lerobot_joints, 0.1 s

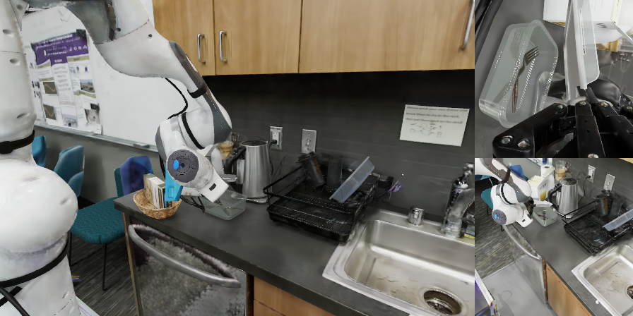R joints -2 1 1 -149 138 141 -70, 552 59 167, 80 43 -43, 37 22 90, 4. Camera -126 -474 491, 81 51 -28, 52 -85 -1
{"j1.pos": -2.5, "j2.pos": 1.2, "j3.pos": 1.1, "j4.pos": -148.5, "j5.pos": 137.6, "j6.pos": 140.6, "j7.pos": -70.5, "grip.pos": 4}

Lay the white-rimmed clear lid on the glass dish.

{"j1.pos": -2.8, "j2.pos": 5.5, "j3.pos": 0.6, "j4.pos": -145.8, "j5.pos": 138.2, "j6.pos": 138.8, "j7.pos": -71.7, "grip.pos": 0}
